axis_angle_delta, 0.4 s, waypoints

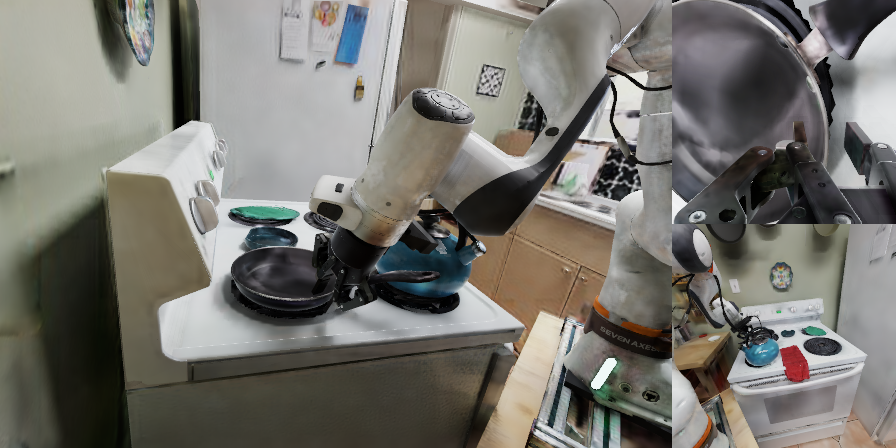R 398 443 31, 41 -8 -91, -89 15 -42, 34. Camera 104 813 320, 59 -74 -32, -75 -65 13

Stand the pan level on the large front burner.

position: 0.6 1.1 -0.6; rotation: 0.64 0.11 -0.76 1.2; gripper: 0.0
